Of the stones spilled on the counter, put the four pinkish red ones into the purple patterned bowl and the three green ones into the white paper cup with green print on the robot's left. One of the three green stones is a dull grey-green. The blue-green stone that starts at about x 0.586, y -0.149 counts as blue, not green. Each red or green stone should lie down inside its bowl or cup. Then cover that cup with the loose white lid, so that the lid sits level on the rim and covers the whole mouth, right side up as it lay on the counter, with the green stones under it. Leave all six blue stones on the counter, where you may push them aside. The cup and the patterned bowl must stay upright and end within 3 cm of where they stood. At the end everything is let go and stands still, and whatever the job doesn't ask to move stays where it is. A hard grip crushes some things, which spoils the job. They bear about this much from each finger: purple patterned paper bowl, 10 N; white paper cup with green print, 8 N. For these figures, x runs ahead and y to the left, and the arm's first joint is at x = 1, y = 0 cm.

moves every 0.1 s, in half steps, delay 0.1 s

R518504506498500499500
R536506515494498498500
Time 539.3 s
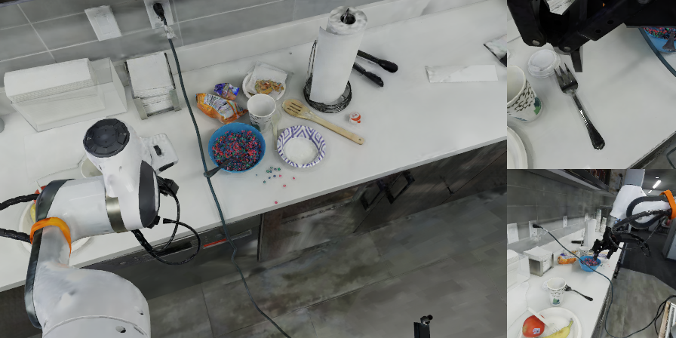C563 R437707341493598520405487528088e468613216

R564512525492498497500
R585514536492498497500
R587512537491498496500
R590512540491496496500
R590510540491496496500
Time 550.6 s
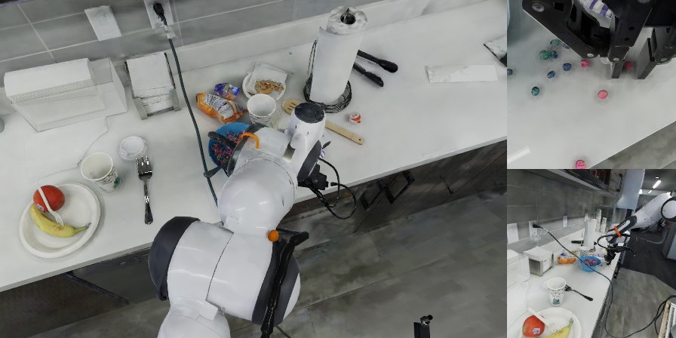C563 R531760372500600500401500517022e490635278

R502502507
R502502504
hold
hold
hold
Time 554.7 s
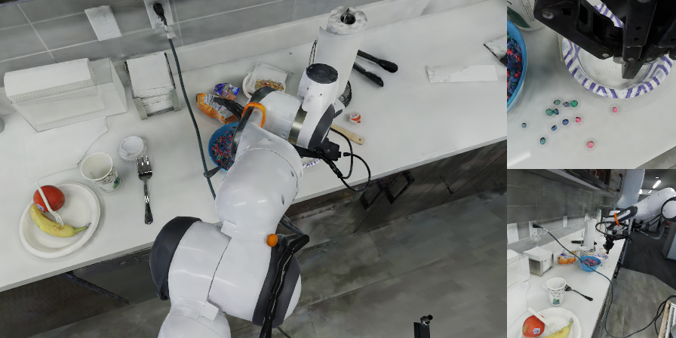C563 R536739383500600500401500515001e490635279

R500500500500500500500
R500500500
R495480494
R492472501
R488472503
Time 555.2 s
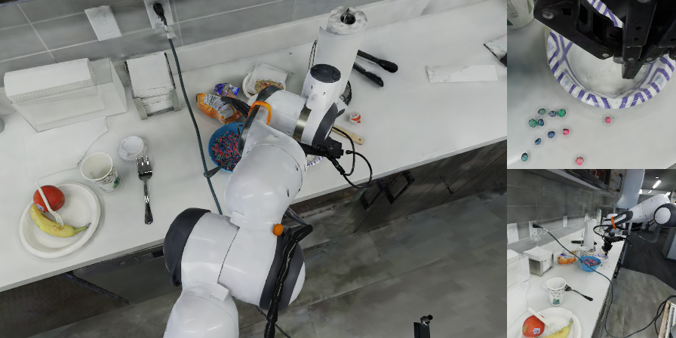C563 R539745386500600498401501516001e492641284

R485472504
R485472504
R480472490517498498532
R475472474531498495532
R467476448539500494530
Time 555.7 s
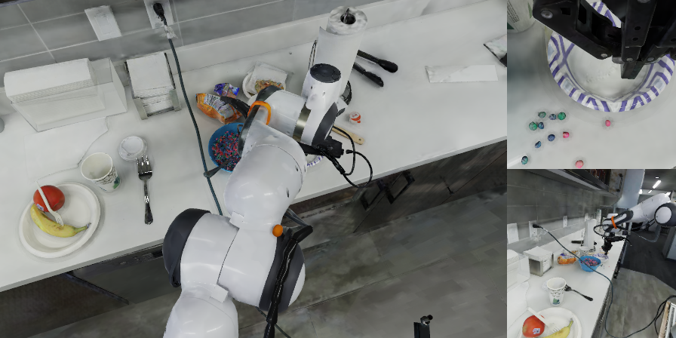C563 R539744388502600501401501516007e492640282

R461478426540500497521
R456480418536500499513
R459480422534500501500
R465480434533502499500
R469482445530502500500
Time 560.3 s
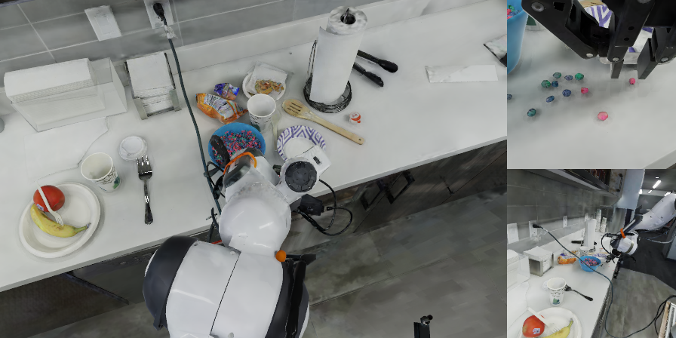C563 R532755377508588547401500517023e491628269

R504510518
R505508514
R502504507
hold
hold
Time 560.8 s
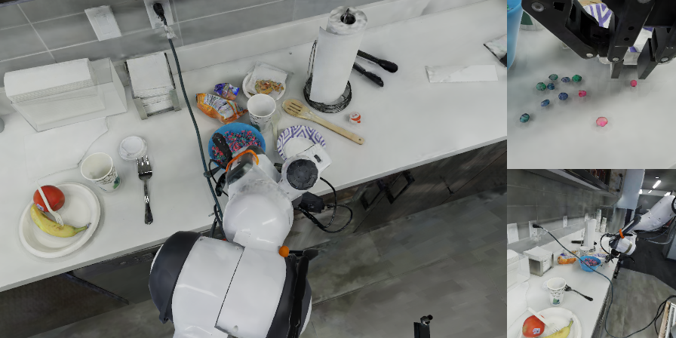C563 R532757379508588547401500517023e492630271

R500496497
R500496497
R498496496
R498496496
R498498496
R498498496
R498498496
R498498496
R497484488
R494470478
R490446463
R487426448
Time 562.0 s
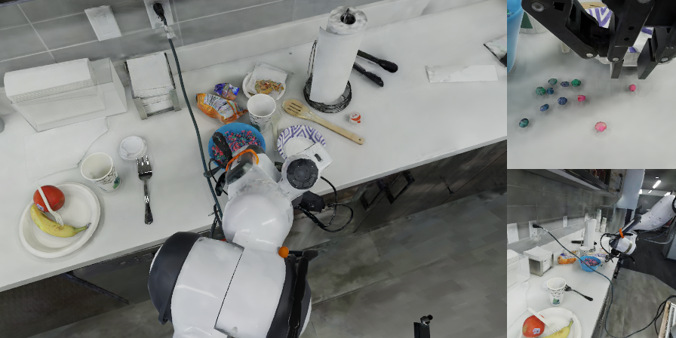C563 R533755379508587548401500517023e492629270

R485414444488500503510
R486410442478500506510
R490420463470502507509
R493434482465504507500
R498458499464504505500
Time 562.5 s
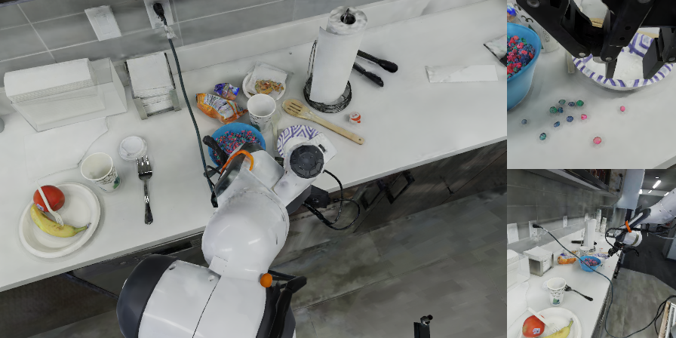C563 R532740374506591542401500515033e486622260

R505476514464504505500
R509494512472504504500
R514506508480506500500
R515516504486506499500
R514518501488506499500
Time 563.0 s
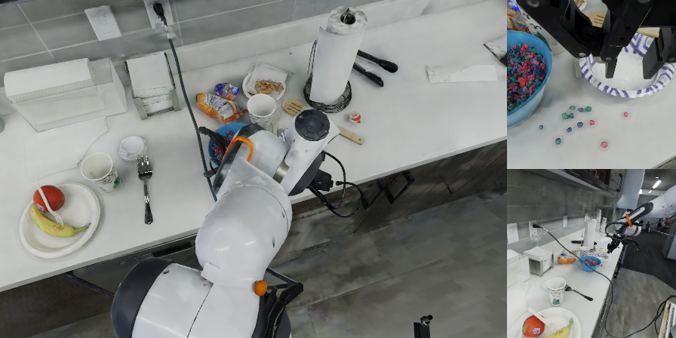C563 R530733375503595530401498514033e485621259

R511516498490504497500
R511512498490504497500
R508508499492504497500
R506504502
R504502501
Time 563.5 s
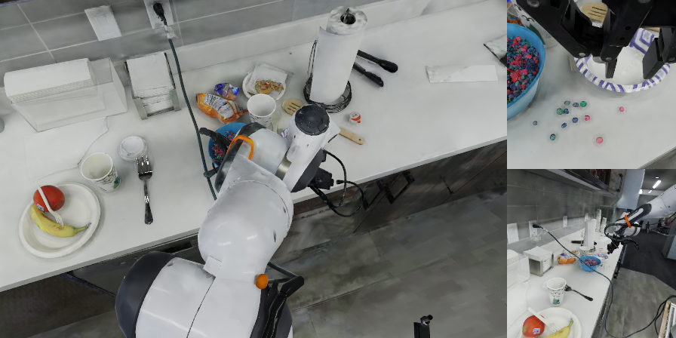C563 R532735375504597526401500516033e485622261

hold
hold
hold
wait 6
R498508483507500500493
R498518469516498499493
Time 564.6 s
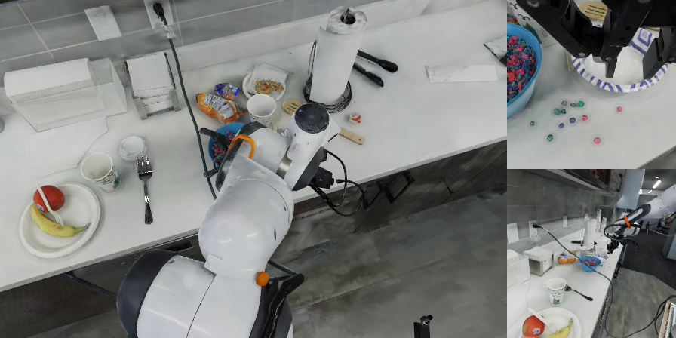C563 R532735375505597525401501517032e485622262

R500536463521498498494
R502550457527498497500
R501556471527498497500
R502556487528498496500
R504550505526498495500
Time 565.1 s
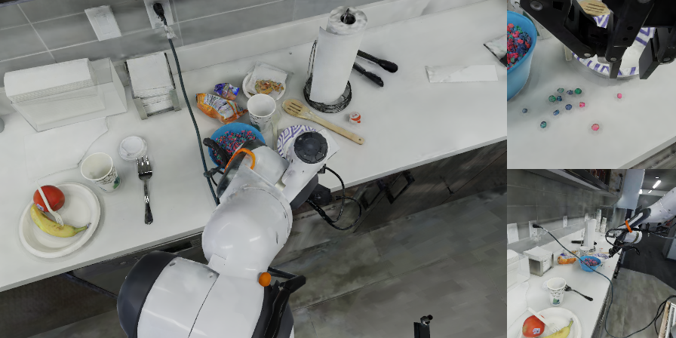C563 R532743372505594535401499517026e486622262

R506550515525498494500
R511548516516500495500
R515546514511500496500
R518538513508500496500
R518528516507500498500
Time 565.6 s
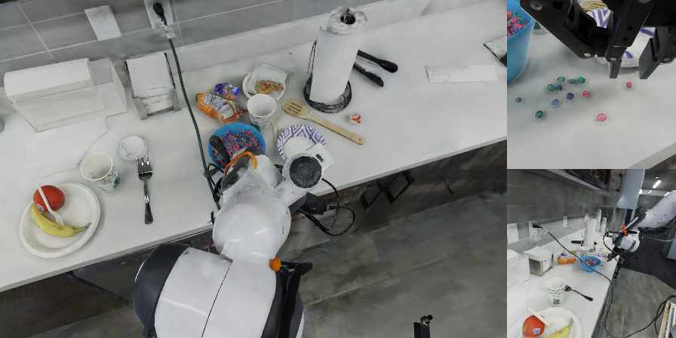C563 R531752374505590544401498515026e489625266

R518522519505502496500
R518520519505502496500
R517518518505502496500
R515518516505502496500
R514516515505502496500
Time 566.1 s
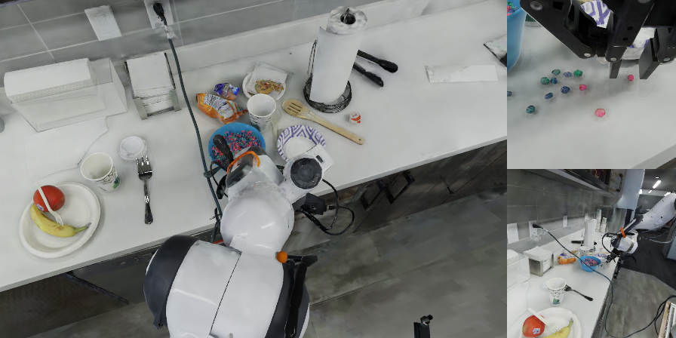C563 R532756376505590544401498515026e491628269

R512516514505502496500
R513514512505502496500
R512512511505500496500
R513510510505500496500
R514508508505502496500
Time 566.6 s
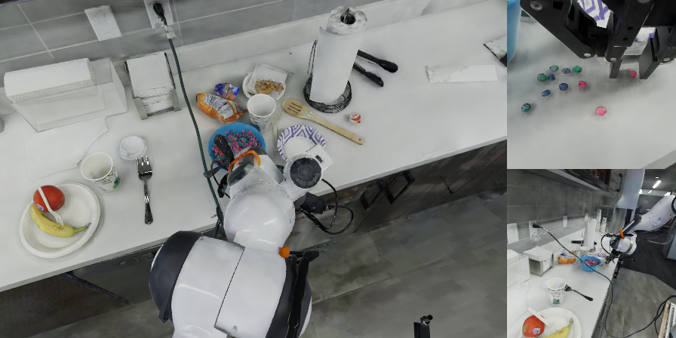C563 R532758377505590544401498515026e492630271

R515506506505502496500
R514506505505502496500
R514504505505502496500
R514504505505502496500
R512504504505502496500
R512502504505502496500
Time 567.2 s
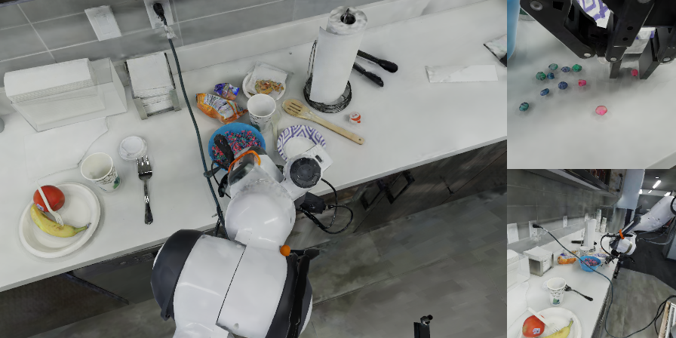C563 R532759378505589544401498515026e493630272

R510504503
R509502502
R506500499
hold
hold
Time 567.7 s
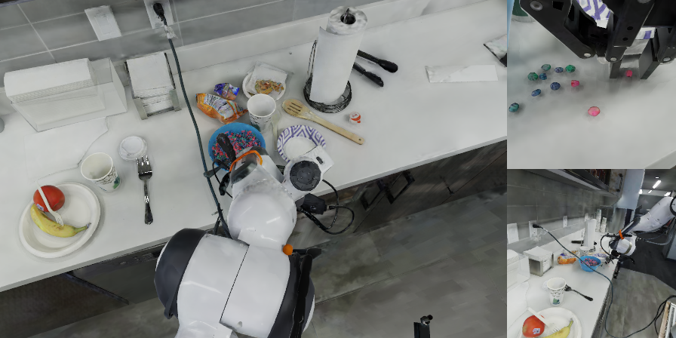C563 R534759378507588546401499516026e494631272

hold
hold
R498500499500500500475
R500500500500500500475
R500500500500500500477
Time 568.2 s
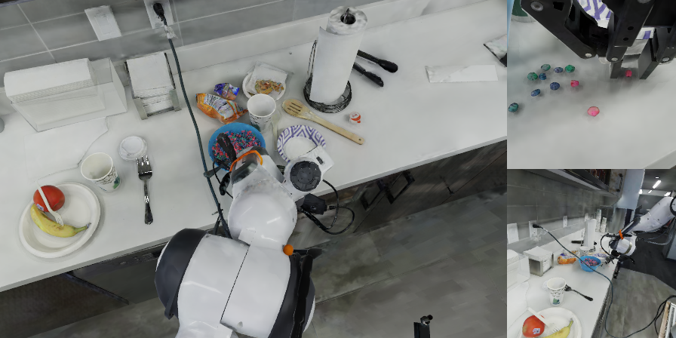C563 R534759378507588546401499516019e494631272

R498500499500500500486
R498500499500500500495
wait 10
R497488490
R494474481
R491440461
R487408443
R491388458489498502496
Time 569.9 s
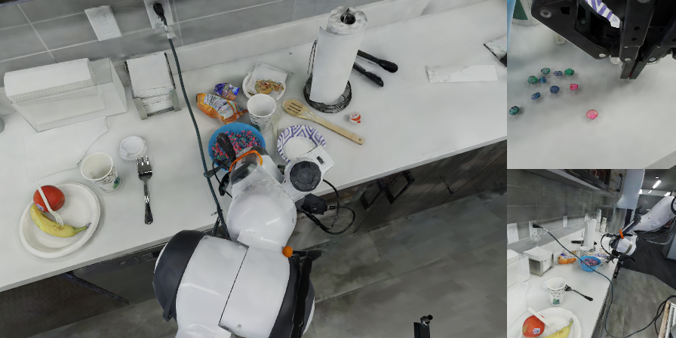C563 R534757378508588547401500516005e493630270

R492380477476498505496
R500412513470500507496
R508448546470504507496
R517484570468506506496
R520506560475506504496
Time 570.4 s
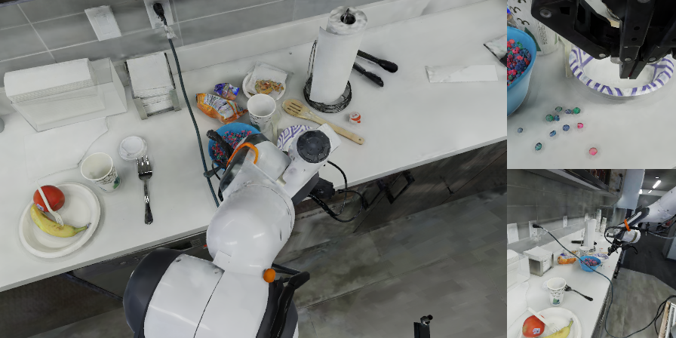C563 R534739379504592538401499514005e487624264

R527526567473506503496
R530536567472504501496
R531534565470504500496
R529524551476504499496
R525528536475504496496
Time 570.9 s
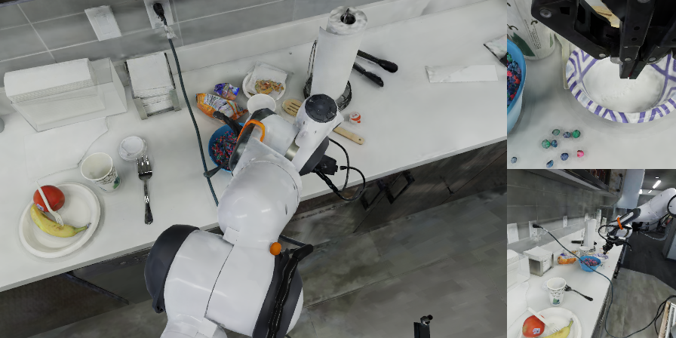C563 R535742390500596526401497513005e490632274

R523532522475506496496
R519532514472506497496
R519530512475506496496
R518524509478506496496
R519520504476504495496
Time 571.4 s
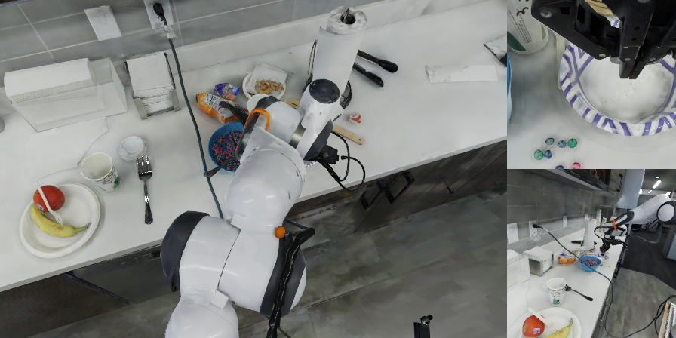C563 R536748394498599517401496514005e493640282

R518518499475504494496
R518518496472504494496
R518518496472506494496
R517512498476506492496
R518506499483506490496
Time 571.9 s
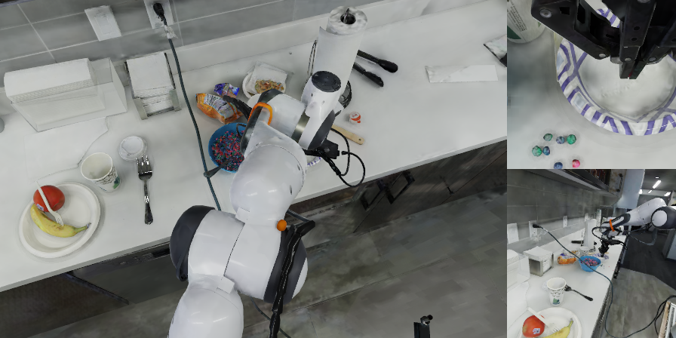C563 R536752395495600507401494513005e494646287

R518502496487506490496
R518498493487506490496
R516496489487506490496
R516496489490506490496
R512496491492504491496
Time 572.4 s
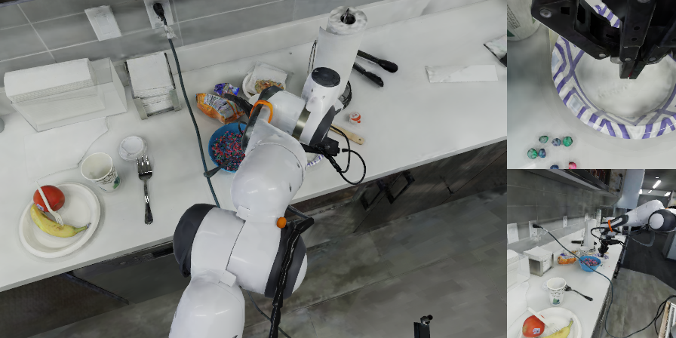C563 R537752395497600503401496514005e494648289

R506500495494504495496
R504500495
hold
hold
hold
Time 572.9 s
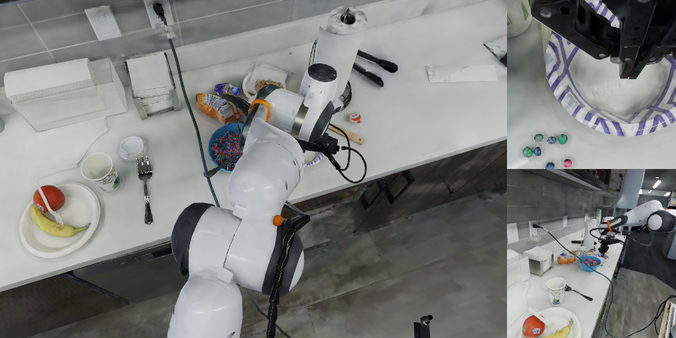C563 R538752394500600500401500516005e493649290

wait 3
R497510500
R497520500
R499524502
R499526502
R499518504503498500528
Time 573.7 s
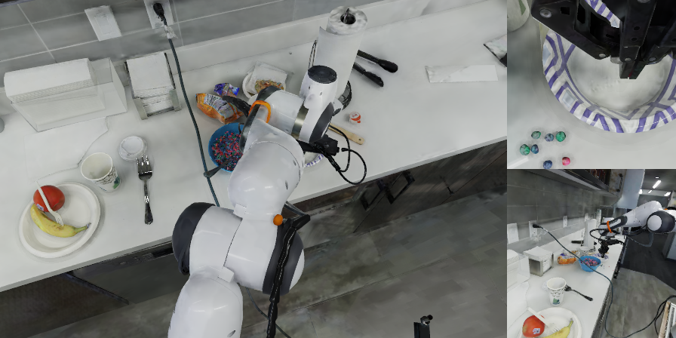C563 R538754394500600498401500516005e494650290

R500510507504498501528
R501504508506498499526
R501502508506498499517
R501502508506498499508
R501502508
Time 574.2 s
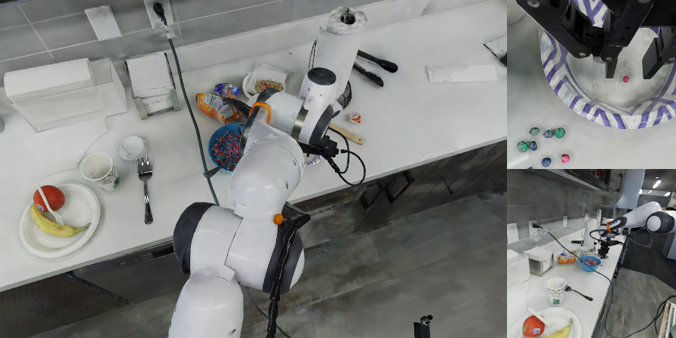C563 R538756393499600498401500516032e494651291

R500502507
R498504503
R497504500
R497504498
R498502496
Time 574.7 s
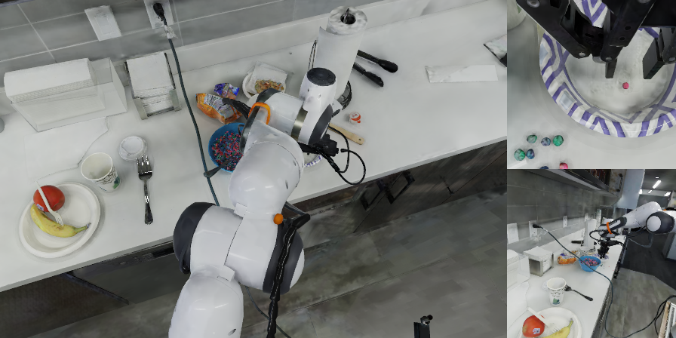C563 R539756395500600500401500516033e494651291

R498500496
R496480492
R496462489
R486434472
R476410452
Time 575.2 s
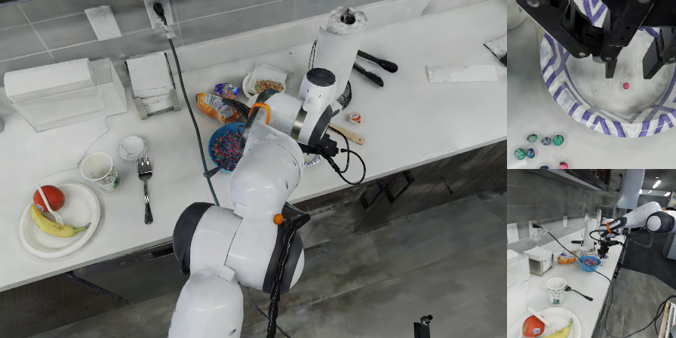C563 R539755395500600501401500515033e493649290

R462422424
R450440403
R449464397
R450482400
R454490408
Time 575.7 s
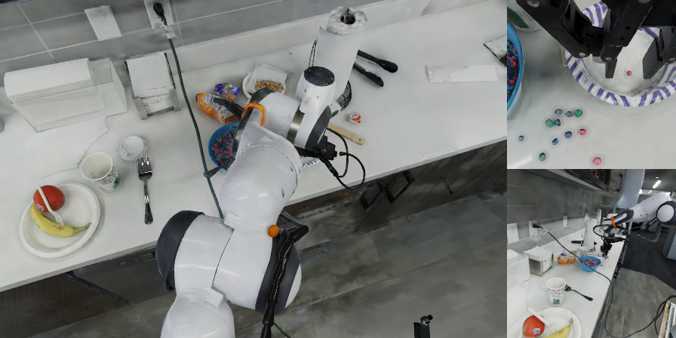C563 R533745385499600501401499515033e490638281

R461492419
R473490440
R477488450
R479488457
R481488461
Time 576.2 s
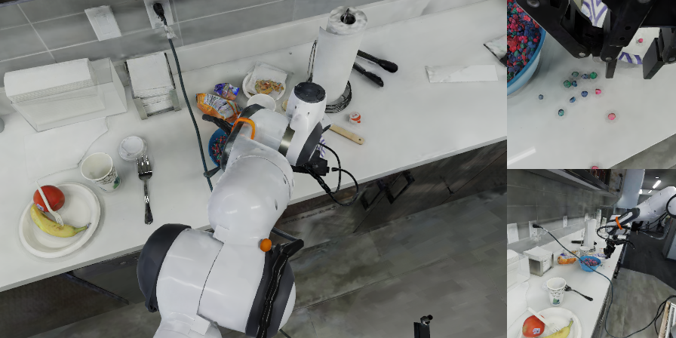C563 R528745375499600500401499514033e487630274

R483488465
R487488470
R490488473
R489488474
R489488474500506497500
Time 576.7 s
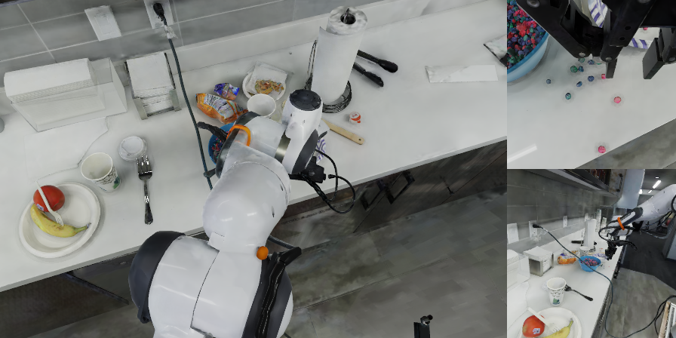C563 R525745370499600500401499514033e486628270

R491488478500506497500
R494486485500506497500
R496486489500506497500
R498486493500506497500
R499488494500506497500
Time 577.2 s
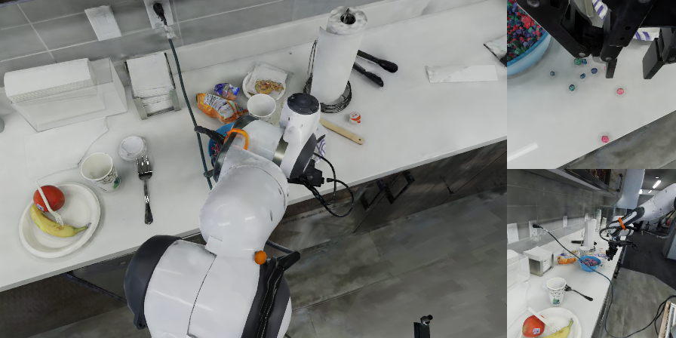C563 R524745368498600500401499513033e485626269

R499488494500506497500
R499490494
R501492496
R502496497
R504498498
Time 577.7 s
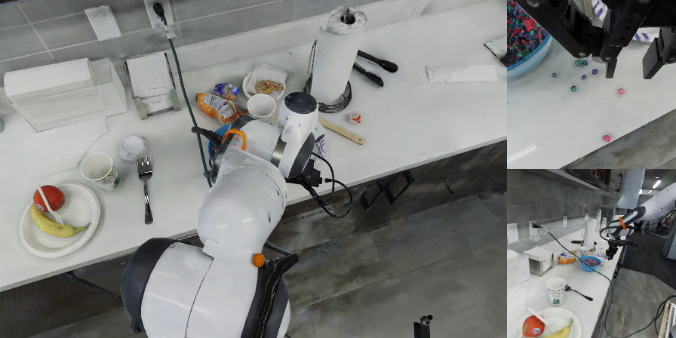C563 R523744367500600500401500516033e485625268

R504502498
hold
hold
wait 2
R500514500500500500491
R500528500500500500491
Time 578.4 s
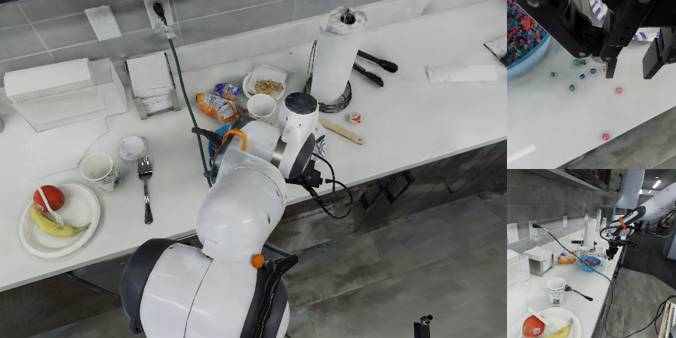C563 R524744367500600500401500516032e484625267

R500542500500500500493
R502554504
R502556507
R501554508
R500548510
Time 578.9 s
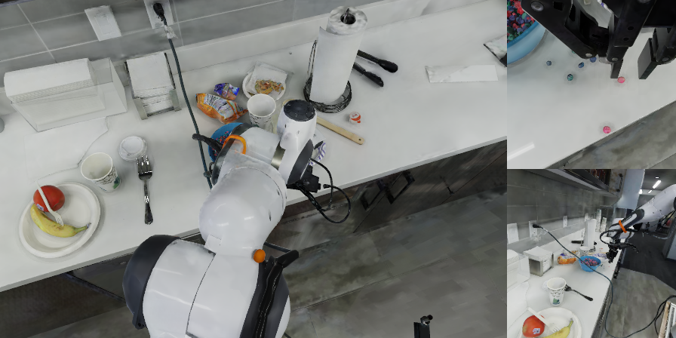C563 R524750365500600499401500516024e485627269

R500542510
R500532510
R500528510
R500526510
R499522512
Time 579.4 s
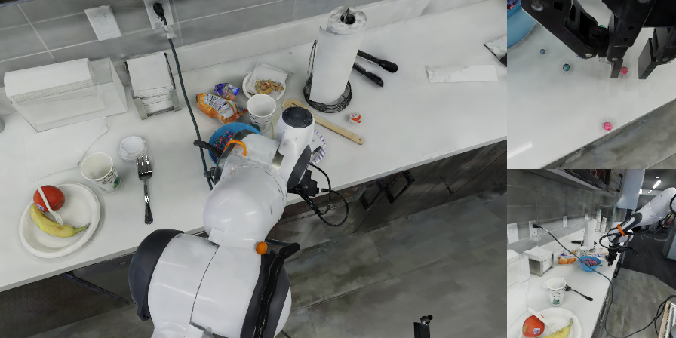C563 R524756365501600499401501516024e485628272

R499522512
R499520512
R499520512
R497520510
R497518510
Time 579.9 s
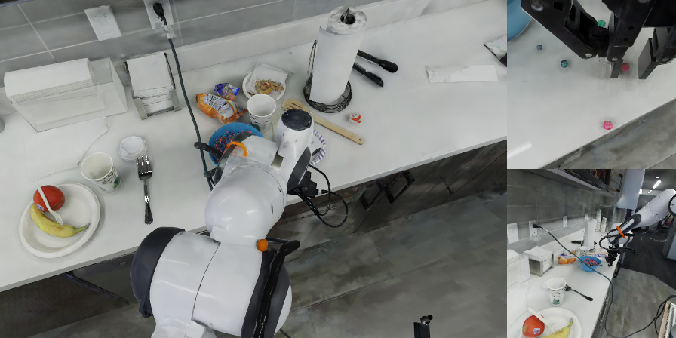C563 R524758365501600499401501516024e486629273

R497518510
R497514510
R497512510
R497510510
R497510510
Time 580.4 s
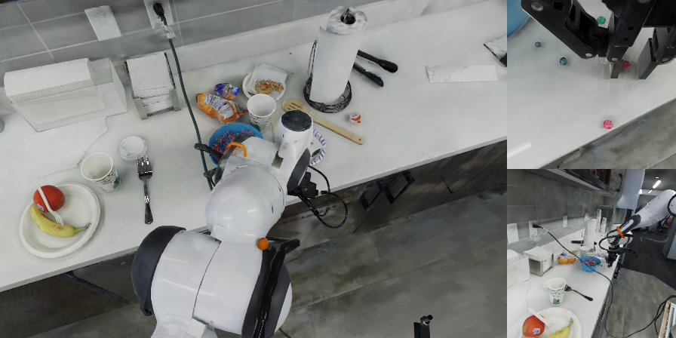C563 R524759365501600499401501516024e486630273

R497510510503500502477
R496508509502500504477
R497504508502500504479
R499504504500500503488
R503502502502498501493
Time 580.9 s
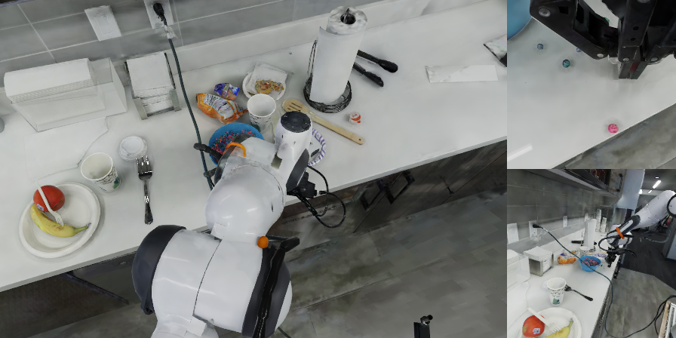C563 R523760366500600500401500517008e486630274

R503502502502498501493
R503502502500498500493
R503502502
R502502501
R502502501
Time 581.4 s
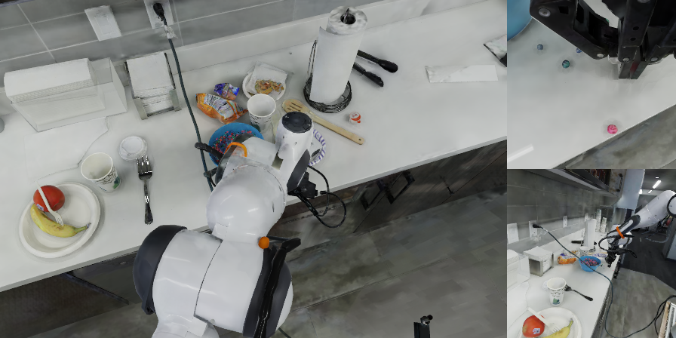C563 R523760367500600500401500516008e486630274

R502502501
R502502501
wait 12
R501484498
R501466498
R501430498
R502396497
R514378518497498500493
R527370540497494500493
R539400559497492500493
